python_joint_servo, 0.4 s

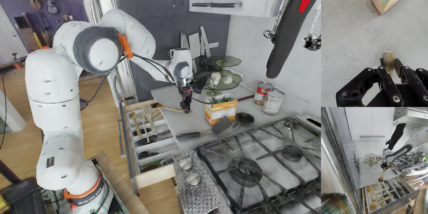R joints -19 16 23 -116 -14 133 -101, 601 13 44, 3 -7 -100, -92 -39 0, 24. Camera 44 -478 590, 49 66 -57, 75 -65 -10
arm.servo_j([-0.335, 0.287, 0.397, -2.029, -0.249, 2.324, -1.771])
arm.gripper.move(0.024)

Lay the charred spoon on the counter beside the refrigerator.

arm.servo_j([-0.348, 0.276, 0.407, -2.028, -0.229, 2.314, -1.796])
arm.gripper.move(0.000)
